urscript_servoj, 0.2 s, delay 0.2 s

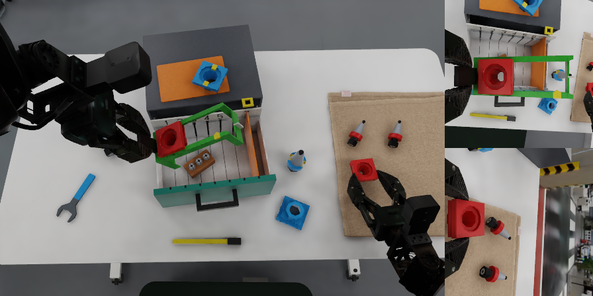R joints -28 -76 86 -106 -64 -31 -33, 438 -335 60, 90 10 -42, 11 -99 1, 52. L joints -108 56 -91 -120 60 67 -44, 422 136 289, 6 -37 -93, -99 -17 0, 26. Camera 174 -3 850, 39 1 -92, 0 -100 -1
servoj([-0.4857, -1.3219, 1.5035, -1.8572, -1.1177, -0.5363, -0.5699]) # right
rq_move(115) # right
servoj([-1.8834, 0.9832, -1.5858, -2.0993, 1.0464, 1.1747, -0.7712]) # left
rq_move(185) # left

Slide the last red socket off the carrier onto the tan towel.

servoj([-0.4752, -1.2876, 1.5053, -1.8072, -1.1121, -0.5575, -0.5567]) # right
rq_move(225) # right
rq_move(255) # left
